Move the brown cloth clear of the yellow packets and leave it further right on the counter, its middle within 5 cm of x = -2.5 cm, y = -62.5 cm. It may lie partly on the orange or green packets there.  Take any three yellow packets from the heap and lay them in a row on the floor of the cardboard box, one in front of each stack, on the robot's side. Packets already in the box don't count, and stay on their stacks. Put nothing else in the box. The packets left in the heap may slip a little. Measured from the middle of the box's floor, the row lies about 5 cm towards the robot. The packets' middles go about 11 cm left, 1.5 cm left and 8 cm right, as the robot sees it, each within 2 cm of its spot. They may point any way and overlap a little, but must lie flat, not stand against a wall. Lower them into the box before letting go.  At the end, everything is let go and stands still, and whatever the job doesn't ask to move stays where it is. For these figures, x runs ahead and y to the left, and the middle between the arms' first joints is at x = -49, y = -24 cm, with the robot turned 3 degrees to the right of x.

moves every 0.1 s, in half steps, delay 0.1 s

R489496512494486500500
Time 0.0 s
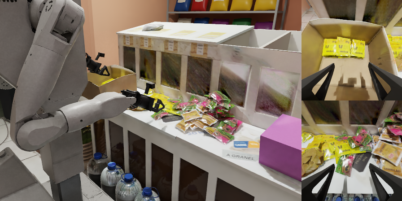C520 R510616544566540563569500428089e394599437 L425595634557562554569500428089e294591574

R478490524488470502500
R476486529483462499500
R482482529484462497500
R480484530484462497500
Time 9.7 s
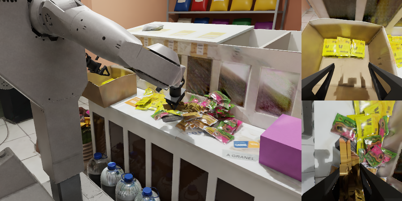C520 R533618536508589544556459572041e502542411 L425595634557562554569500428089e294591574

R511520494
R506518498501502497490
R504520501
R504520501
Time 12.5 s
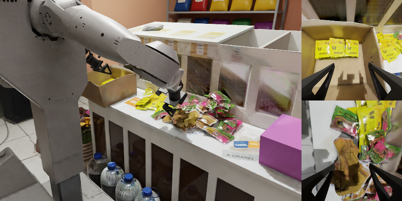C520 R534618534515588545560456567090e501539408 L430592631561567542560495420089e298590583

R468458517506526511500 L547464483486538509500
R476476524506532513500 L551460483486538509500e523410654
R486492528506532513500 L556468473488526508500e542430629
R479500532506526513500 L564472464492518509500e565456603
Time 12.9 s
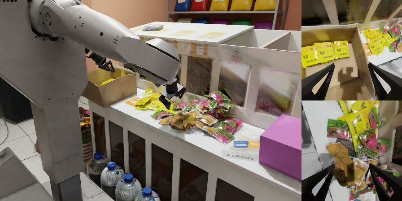C520 R531610537519588544577458549090e501540408 L439588625565574520541488410089e301580606

R479500532506522513500 L571470458496512508500e584478582
R483500533506524513500 L579474447496510506500e597496565
R486498536506524511500 L583478439496508506500e608506553
R484500535506524511500 L586482434496508506500e611512544
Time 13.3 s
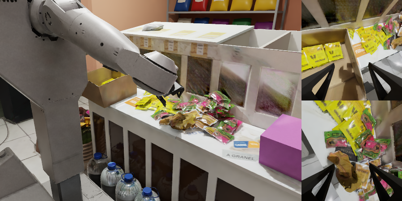C520 R528610542519588544586463536090e500548412 L446586619562577515537488408089e309576615

R482500535506524513500 L588488429495508504500e608474574
R483500537506524513500 L588494429497508503500e605422611
R484500535508524510500 L584500435498508507500e608388631
R484504535506524513500 L588514440499502509500e625354646
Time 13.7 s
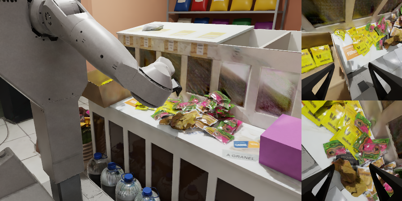C520 R524610550520587546594469516090e499556418 L457586608562578509533484407089e322575623

R491496530504524511500 L595528436497498511500e648332652
R516474537506532506500e569428537 L600540434496496514500e668322649
R511480541508538510500e562440543 L605562441495488516500e689306647
R498494540507542515500e549462547 L609582448494478521500e710296640
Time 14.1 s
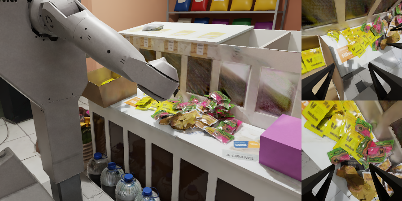C520 R522610555520586546596474508090e504553422 L464587602561579506531482407089e331568632

R498500539506544517500e536482547 L611598453493472523500e725294629
R500504538506544517500e526500546 L614618463493466525500e734308611
R502498531504530511500e520498536 L598612477497466524500e713320599
R497502530505524509500 L599628489499462528500e716332583
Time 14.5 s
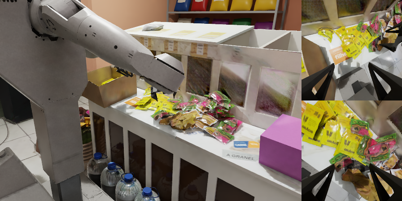C520 R521612558521587544598482488090e508551426 L470590596560580503533478408089e340562637

R500500519504512505500 L583616502502464525500e692346572
R496510514504512505500 L582622513502460527500e689362556
R491516505502510506500e512488511 L570608521506464523500e664376545
R491522505502512508500e514484512 L564608528505464522500e649398531
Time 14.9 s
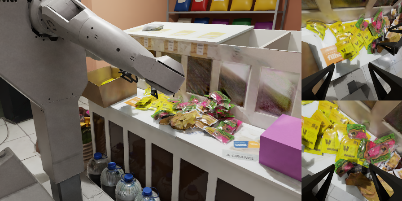C520 R521613562523587543596487476090e509552431 L478600591554584503541476412089e355553643

R497512511504514507500e515486514 L555602533506466519500e630420519
R515496514505514503500 L547590533506470517500e608444509
R512500511504512501500 L538568527504476511500e580466499
R500510506501508504500 L530532513504488505500
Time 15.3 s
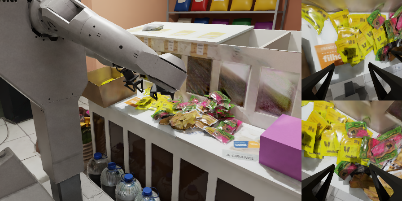C520 R522614563524587544594490467090e511551433 L484617595543590512557483420089e368546645

R490516503501506504500e509492510 L519506500500494500500
R492514502501506504500e511486509 L506514498
R502500506 L504514501
R516490510504508499500 L503508501
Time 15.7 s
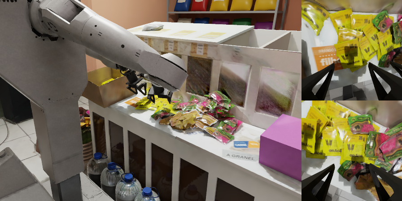C520 R518619564521588543593495465090e511551434 L486618595543589513559483421089e373545644

R509504508503512503500
R499516504502512506500e505498509
R494516502501506504500e506494506
R494504502
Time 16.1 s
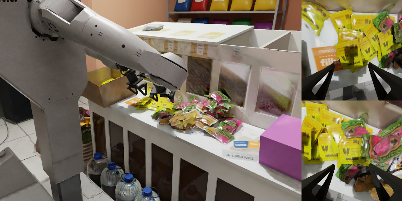C520 R519621564523588542591496458090e512551435 L486618595543589513559483421089e374545644

R508488506
R506492504
hold
hold
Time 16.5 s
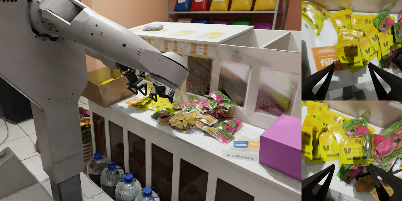C520 R520619565523587543591497458090e512550435 L486618595543589513559483421089e374545644

hold
R504526501503498501500 L499518496500486494500
R507544502506498504500 L498534494500478487500
R508544498 L492538490499484492500
R499542496 L492538490499488496500
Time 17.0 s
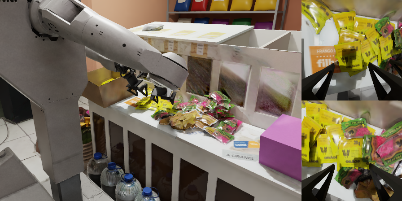C520 R522623565523586546591498458090e512551435 L487622595546587517566479427089e373548643

R497530505 L503530497501488496500
R498524507 L506520500503490495500
R499518504 L506516498
R498516501 L506516498
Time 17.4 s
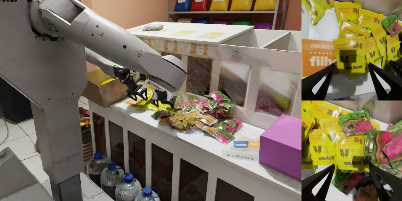C520 R522628566522586546591499458090e512553436 L487627594548585521570478432089e373553640

R496512501e506494504 L503512503e490526489
R496516501e506494506 L503508501e486528488
R496520499 L499510498
R498520501 L498512501
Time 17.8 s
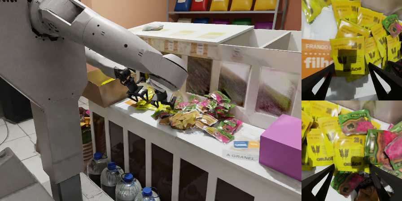C520 R522629566523586546591498458090e512552437 L488629593548585521570477432089e373556639

R496520501 L502508506e491520490
R496518499 L504508501e489524487
R496518499 L499510498
R496518499 L497506499
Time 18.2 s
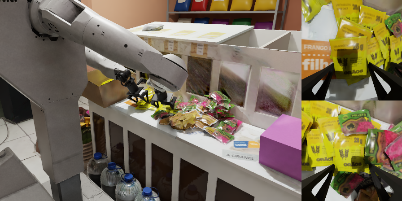C520 R522629567523586546591498458090e512552437 L488631594548585521570477433089e372558637

R496518499
R496518499 L501498504
R496518499
R496518499
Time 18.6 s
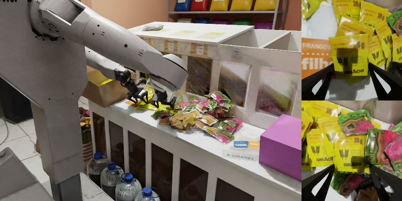C520 R522629567523586546591498458090e512552437 L488632594548585521570477432089e372559637

R496518499
R496518499
R495506497
R494492494
R494496489
R494502487
R495510491
R497518497
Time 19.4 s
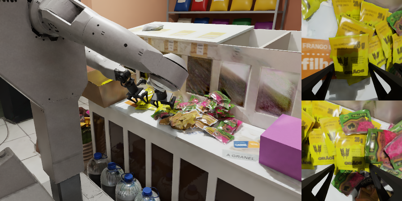C520 R522629566522586546591499458090e512552437 L488632594548585521570478432089e372559637

R496514499
R500514500
R499514503
R497512503
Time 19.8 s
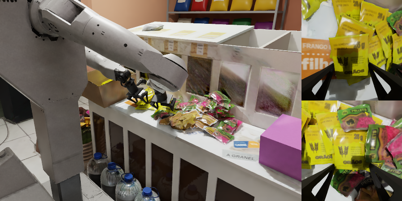C520 R522631565522586545591498458090e512552436 L488632594548585521570478432089e372559637

R497510503
R497510503
R497510503
R497510503
R497510503
R497510503
R497510503
R497510503
R497510503501498502479 L500500500500500500478
R497510503501498502479 L500500500500500500478
R491510505501500504488 L499500498500500500489
R486508509502498506494 L499500498500500500493
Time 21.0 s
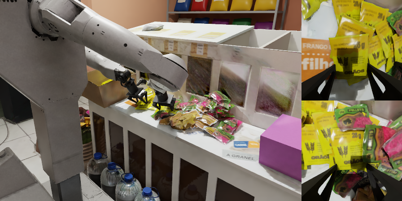C520 R523631564524586545591496458075e512551435 L488632594548585521570478432076e372558638

R485510507502498506495 L500500500500500500493
R485510507502498506495 L500498500499500498493
R473478481503488501504 L492458496503514501490
R462448454503476497500 L486416490505526503490
R466422454504468492500 L496398493509532501490
R503412463501466485500 L512404505512532498490
